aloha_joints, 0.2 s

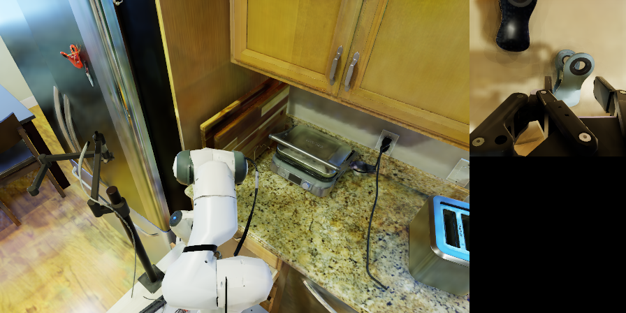R joints 42 66 8 -116 -90 151 -43, 256 289 -267, 25 -29 -92, -6 -96 28, 45. Camera -203 -220 1051, 55 45 -70, 62 -78 -1
[0.727, 1.146, 0.139, -2.022, -1.573, 2.629, -0.759, 0.53]

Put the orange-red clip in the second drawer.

[0.727, 1.116, 0.151, -2.047, -1.554, 2.616, -0.769, 0.53]
